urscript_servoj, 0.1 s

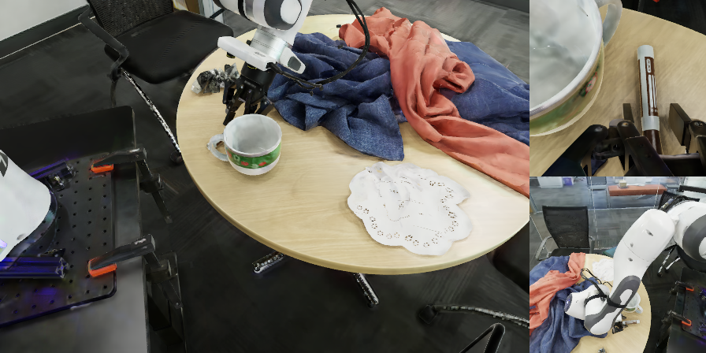R joints 16 58 12 -92 -14 106 3, 421 199 21, -57 -34 -75, -51 86 0, 40. Camera 322 -432 606, 16 61 -78, 96 -29 -2
servoj([0.2761, 1.0097, 0.2140, -1.6068, -0.2382, 1.8544, 0.0584])
rq_move(139)

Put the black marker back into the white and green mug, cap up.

servoj([0.2748, 0.9656, 0.2214, -1.6064, -0.2290, 1.8134, 0.0527])
